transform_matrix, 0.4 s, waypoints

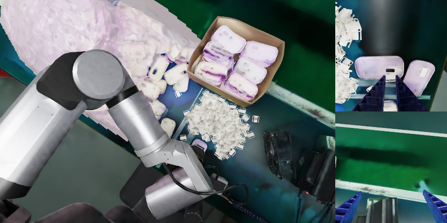R 442 -322 244, 80 20 -57, 26 -97 2, 103. L 165 24 30, 1 0 -100, -99 -11 -1, 19. Camera 318 46 754, -10 17 -98, 57 -80 -19
right matrix: 0.547 0.261 0.795 0.442 0.164 -0.965 0.204 -0.322 0.821 0.019 -0.571 0.244; gripper: 0.103
left matrix: 0.112 -0.994 0.008 0.165 -0.994 -0.112 -0.003 0.024 0.004 -0.007 -1.000 0.030; gripper: 0.019

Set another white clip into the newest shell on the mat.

left matrix: 0.112 -0.994 0.004 0.165 -0.994 -0.112 -0.003 0.024 0.003 -0.004 -1.000 0.024; gripper: 0.012
